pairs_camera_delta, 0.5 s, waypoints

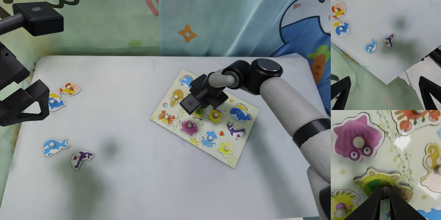R 103 -12 640, -27 50 83, -66 -72 22, 11. L -220 -22 310, -3 39 92, 75 62 -23, 89. Camera 607, 6 -38 -93

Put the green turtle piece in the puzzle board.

R: position x=-2 y=+2 z=-1 rotation rx=+0.0 ry=-0.1 rz=-0.2 grip=+12
